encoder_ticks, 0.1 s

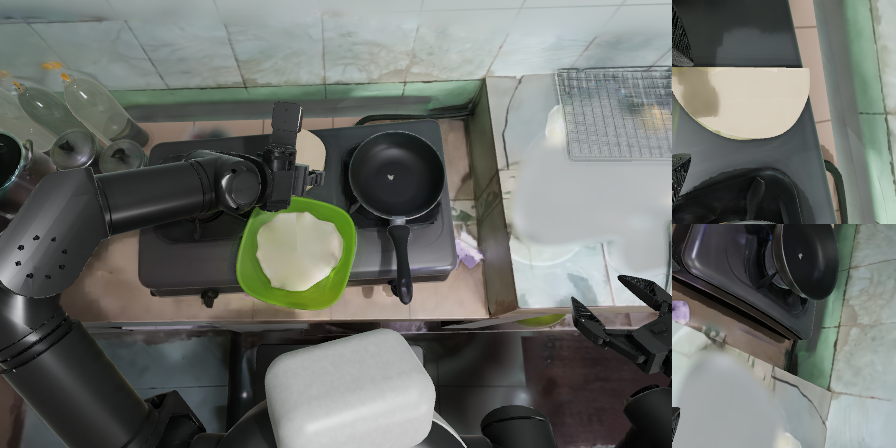R joints 23 -25 -71 -151 4 74 97, 268 -441 394, 74 33 -59, 40 -92 -2, 92. L joints 49 153 40 -109 162 11 39, 519 92 296, 44 -8 -89, -17 -99 1, 64. Camera 153 2 1193, 27 1 -96, 1 -100 -1
2304,1766,1245,333,2094,2893,3153,92,2601,3791,2501,811,3886,2178,2489,64

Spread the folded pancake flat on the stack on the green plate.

2304,1766,1245,333,2094,2893,3153,92,2692,3898,2512,947,3904,2171,2505,42
